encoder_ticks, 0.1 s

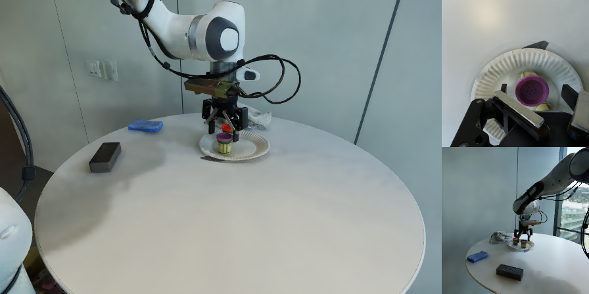R joints -5 8 -6 -116 -1 122 6, 561 -110 51, -3 0 -100, 29 96 -1, 87. Camera -62 -350 346, 84 33 -44, 38 -92 3
1995,2134,1977,731,2038,3439,2114,87

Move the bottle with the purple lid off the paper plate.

1990,2132,1975,707,2044,3478,2094,48
